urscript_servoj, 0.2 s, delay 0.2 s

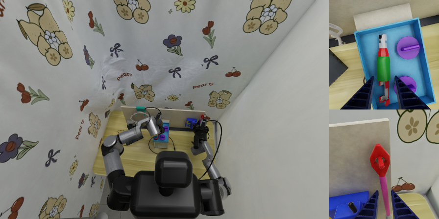R joints -16 -29 14 -110 17 49 -38, 555 -286 216, 95 -15 -27, -17 -98 -4, 22. L joints -73 41 -53 -96 60 86 37, 463 57 201, 35 -13 -93, -24 -97 4, 36. Camera -82 22 1413, 52 -1 -85, 2 -100 2
servoj([-0.2844, -0.5100, 0.2525, -1.9208, 0.2917, 0.8631, -0.6667]) # right
rq_move(200) # right
servoj([-1.2723, 0.7242, -0.9227, -1.6788, 1.0398, 1.4945, 0.6474]) # left
rq_move(166) # left

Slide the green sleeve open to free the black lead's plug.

servoj([-0.2572, -0.4881, 0.2569, -1.9727, 0.3323, 0.9103, -0.6621]) # right
rq_move(197) # right
servoj([-1.2210, 0.7773, -0.8846, -1.7699, 1.0114, 1.5161, 0.4449]) # left
rq_move(167) # left
